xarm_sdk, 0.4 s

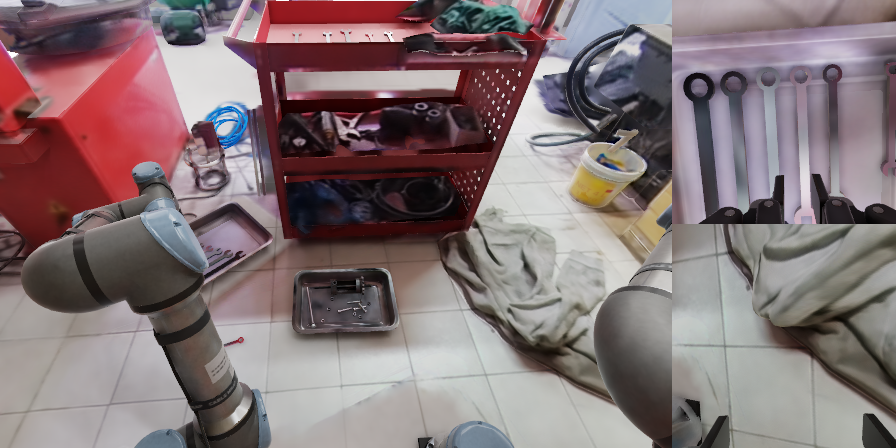R 223 -717 271, 0 38 -93, 0 -93 -38, 88. L 626 459 90, 0 0 -100, 78 63 0, 22. Camera -106 -15 959, 69 -3 -73, -3 -100 1
right.set_servo_cartesian([222.9, -717.3, 271.3, -157.7, 0.0, -0.2])
right.set_gripper_position(850)
left.set_servo_cartesian([625.6, 458.9, 90.2, 180.0, 0.3, 128.8])
left.set_gripper_position(212)

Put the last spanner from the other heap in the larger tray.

right.set_servo_cartesian([223.0, -717.3, 271.2, -157.7, 0.0, -0.3])
left.set_servo_cartesian([617.5, 453.6, 112.5, 180.1, -0.4, 126.7])
left.set_gripper_position(213)
